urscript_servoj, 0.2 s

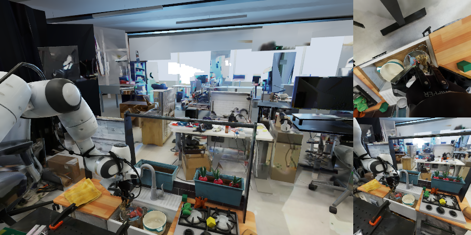R joints 21 55 -12 -109 28 160 6, 569 59 151, -2 -1 -100, 32 95 -2, 29. Camera -38 -477 840, 90 36 -26, 37 -93 0
servoj([0.3714, 0.9539, -0.2180, -1.9094, 0.4964, 2.7975, 0.1005])
rq_move(173)

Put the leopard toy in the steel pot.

servoj([0.3238, 1.1258, -0.1920, -1.7590, 0.5547, 2.8338, 0.1923])
rq_move(255)
